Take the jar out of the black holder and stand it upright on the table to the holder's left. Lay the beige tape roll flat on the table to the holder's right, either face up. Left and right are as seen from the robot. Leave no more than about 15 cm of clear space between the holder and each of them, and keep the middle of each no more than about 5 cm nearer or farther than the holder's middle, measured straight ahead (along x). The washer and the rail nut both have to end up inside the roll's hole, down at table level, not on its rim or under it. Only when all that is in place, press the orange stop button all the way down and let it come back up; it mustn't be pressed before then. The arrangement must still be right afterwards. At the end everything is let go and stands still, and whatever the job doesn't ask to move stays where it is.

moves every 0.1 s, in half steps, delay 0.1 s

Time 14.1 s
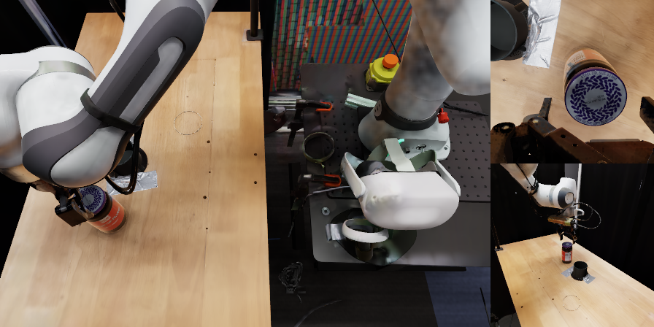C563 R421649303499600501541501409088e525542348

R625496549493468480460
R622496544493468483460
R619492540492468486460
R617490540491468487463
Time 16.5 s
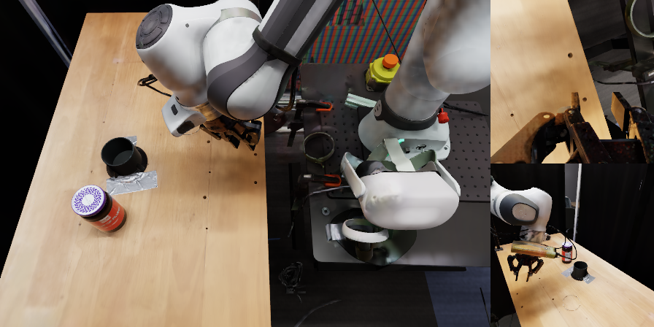C563 R500656338534594504590468471038e564514355

R601492541493470490500
R601492541493470490500
R598500541492470489500
R597506539492468489500
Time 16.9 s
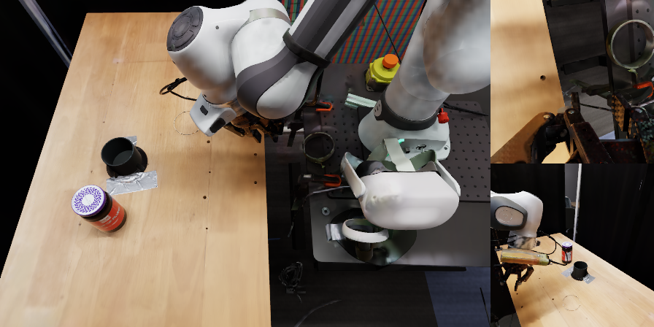C563 R513657344538592507592463484038e571512354

R591520536491474491500
R586530532493478493500
R571540528493484497500
R558542523496488501500
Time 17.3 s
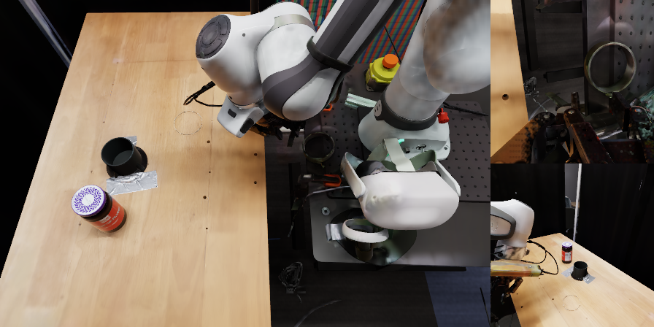C563 R526661348543590510590458495038e575511353

R546538519497492502500
R530526515498494501500
R521524512497494500500
R514524510
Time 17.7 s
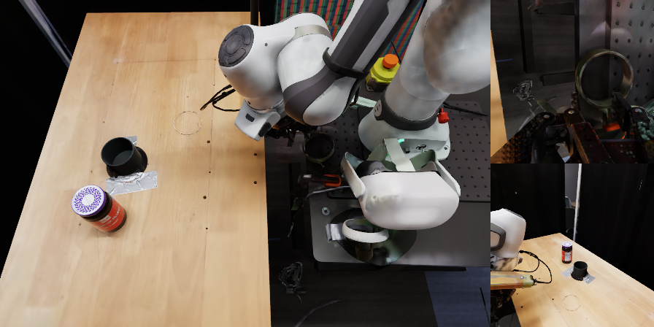C563 R533667351542590510591458497038e574511353

R513524508
R513524508
R513522508
R510522507
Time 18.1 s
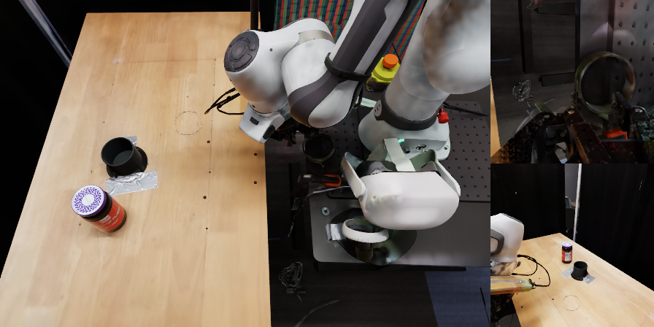C563 R534670351542590510591458499038e572512354

R510520507
R510518507
R507514507
R505508507
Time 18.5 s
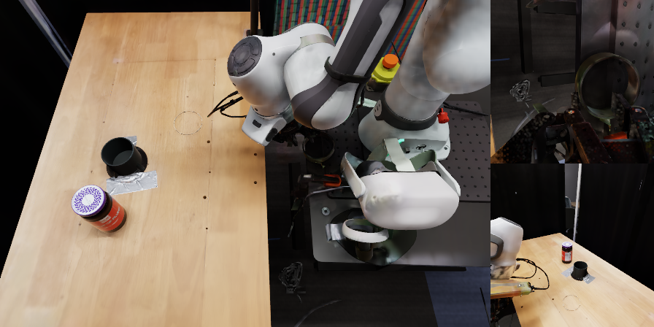C563 R536673351542590510591458500038e569512355

R503504508
R502502506
R502502506
R502502506
R502502506
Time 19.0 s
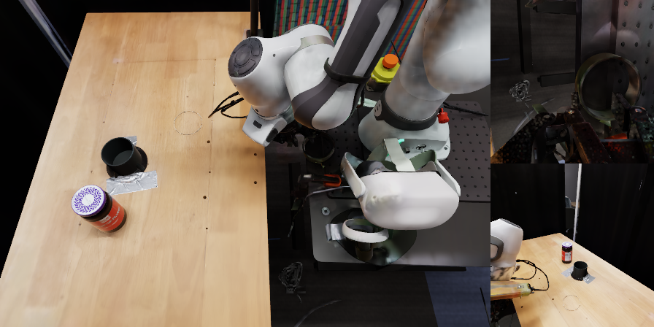C563 R536673352542590510591458500038e568513355

hold
hold
hold
hold
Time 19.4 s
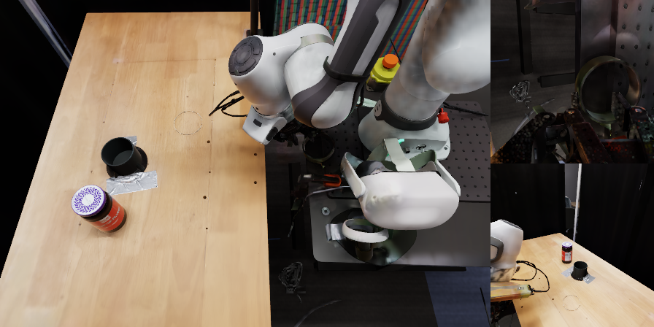C563 R536674352542590510591458499038e568513355

hold
hold
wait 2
R499514498496500505500
R496528498493500510500
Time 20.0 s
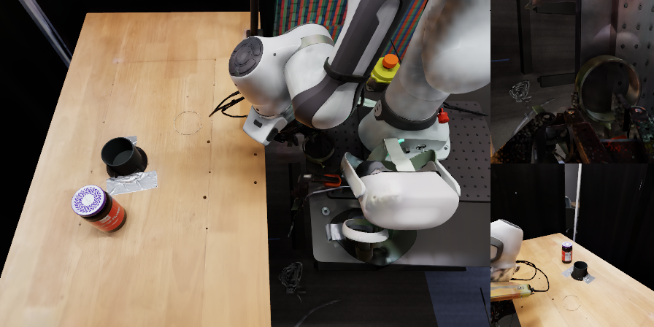C563 R536674352542590510591458500038e568513355

R499528498493500510500
R504530499492500506500
R506528501495498503500
R504526502495498503500
